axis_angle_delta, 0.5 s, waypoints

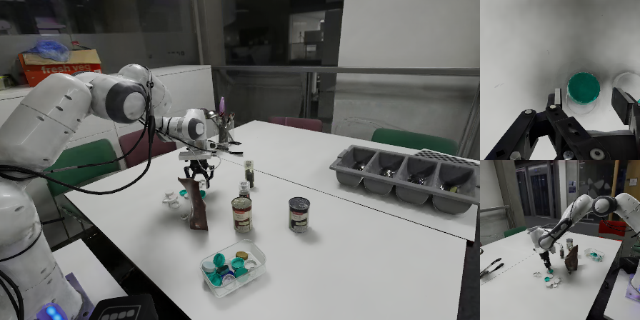R 631 172 51, -18 -16 -97, -63 77 -1, 57. Camera 30 -659 636, 66 63 -42, 67 -74 -6

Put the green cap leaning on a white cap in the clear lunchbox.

position: -0.7 -0.4 -3.3; rotation: 0.01 0.05 -1.00 6.2; gripper: 5.6
